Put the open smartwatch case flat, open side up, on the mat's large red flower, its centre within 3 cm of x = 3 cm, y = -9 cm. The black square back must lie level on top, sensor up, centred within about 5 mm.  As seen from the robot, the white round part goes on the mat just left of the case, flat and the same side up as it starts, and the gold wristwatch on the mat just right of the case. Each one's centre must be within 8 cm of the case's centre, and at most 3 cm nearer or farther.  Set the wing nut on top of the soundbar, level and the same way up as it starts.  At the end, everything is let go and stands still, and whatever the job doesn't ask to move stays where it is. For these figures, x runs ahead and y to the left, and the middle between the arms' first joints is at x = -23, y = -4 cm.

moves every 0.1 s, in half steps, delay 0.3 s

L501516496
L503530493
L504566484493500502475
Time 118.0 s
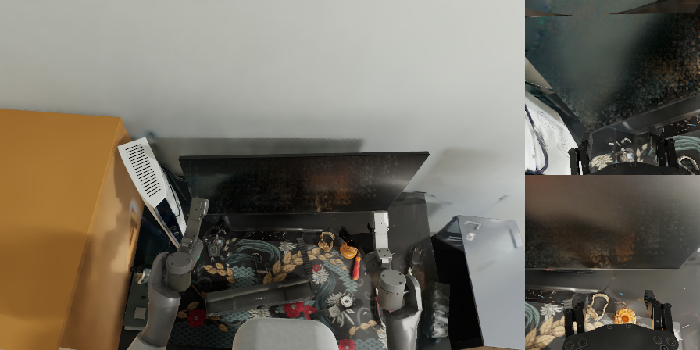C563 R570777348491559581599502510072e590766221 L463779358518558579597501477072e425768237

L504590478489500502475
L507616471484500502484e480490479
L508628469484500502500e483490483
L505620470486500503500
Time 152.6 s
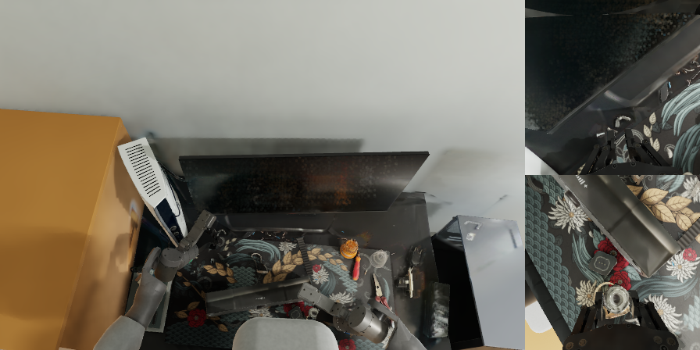C563 R537810291464590524552498585034e625739230 L464821358541568560583499444013e408757246

R436562526
R472558523500504500490
R487544510
R498530506e507492526
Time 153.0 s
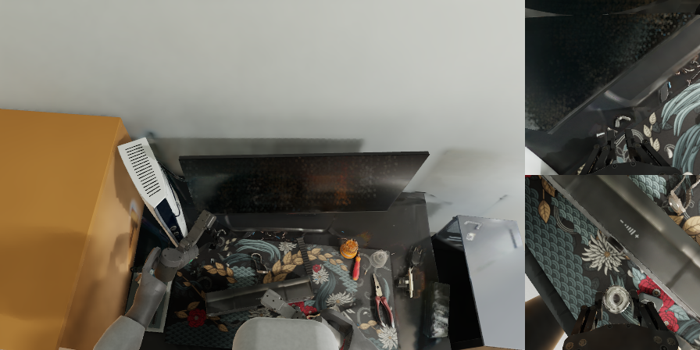C563 R515817288464590524557501582034e610756235 L464821358541568560583499444013e408757246

R499520504e510490530
R507508509503500497514
R505502504501500498512
R503500503500500500508
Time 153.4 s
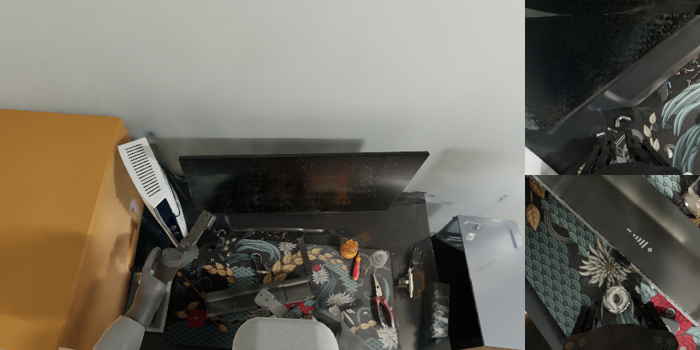C563 R511828290464590524558502581034e606758239 L464821358541568560583499444013e408757246

Re505494510
R500498504e505494510
R502498505
hold
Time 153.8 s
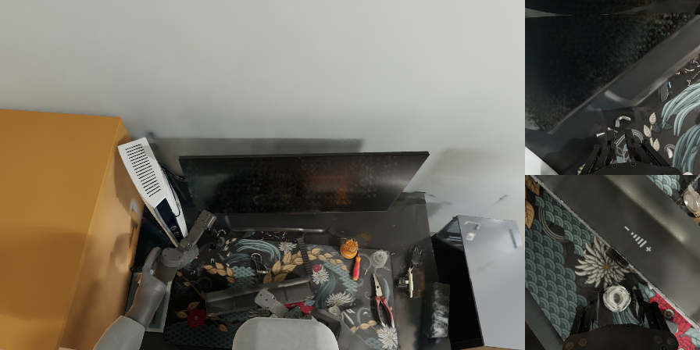C563 R511829290465590525558501581044e607758241 L464821358541568560583499444013e408757246

hold
hold
hold
hold
hold
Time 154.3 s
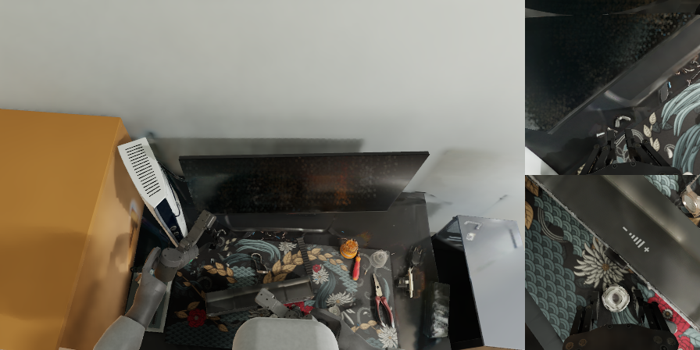C563 R511828290465590525558500581044e607757242 L464821358541568560583499444013e408757246

R503482499 L505508509
R506464496 L511516515
R509456495 L519526523
R511456494 L524534527
R537452493502498505500e557450509 L519534518
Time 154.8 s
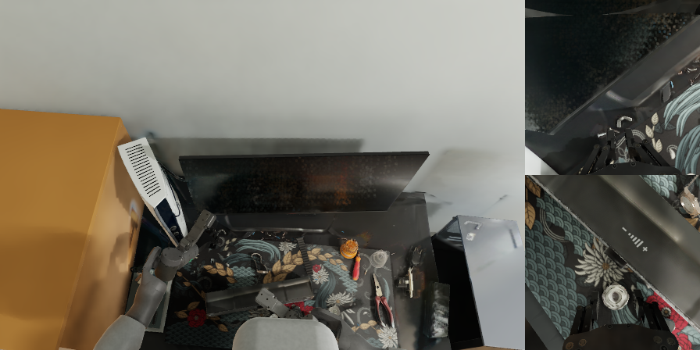C563 R512827290465590525558500581044e607757242 L464821359541568560583500444013e408758246

R560450495505496509500e589414509 L512528507
R592454506512492509500 L506522502
R598458506512488513500 L504516500
R588474506507492505500 L504508500501500498486
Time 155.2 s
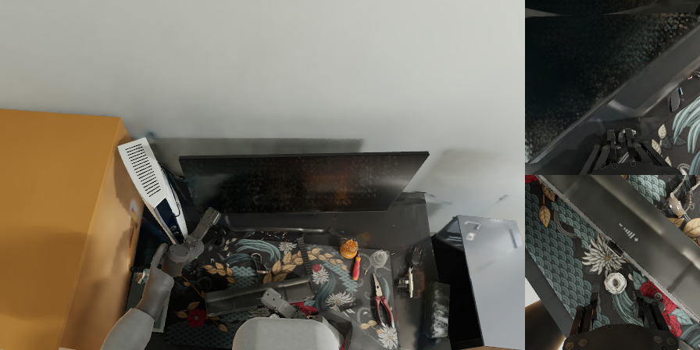C563 R516817288461589525558502582044e615750241 L467828363541568560583500444013e413760251

R562484505 L503506497500500500486
R525490503 L506504496500500500495
R509496504 L504504495
L504504495
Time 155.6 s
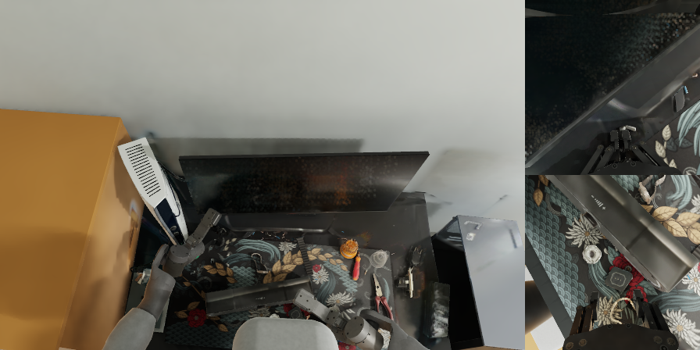C563 R533810289454585527553501585044e631729238 L467830364541568561583500444005e414761252

L504504495
L503504497
L501504496
L501504496
L501504498
